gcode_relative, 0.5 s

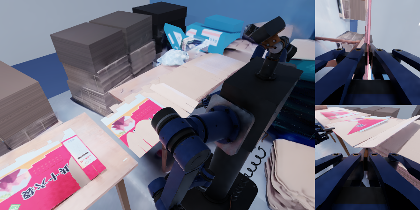R 285 -165 80, 60 62 -51, 71 -70 0, 0. L 299 154 30, 100 -4 0, 1 11 99, 2. Camera -173 690 887, 53 -55 -65, -71 -70 0

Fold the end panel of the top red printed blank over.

T1 G91 G1 X13.8 Y77.9 Z29.9 A-0.1 B-0.2 C0.0 S0.0
T2 G91 G1 X0.0 Y0.0 Z0.0 A0.0 B0.0 C0.0 S0.0
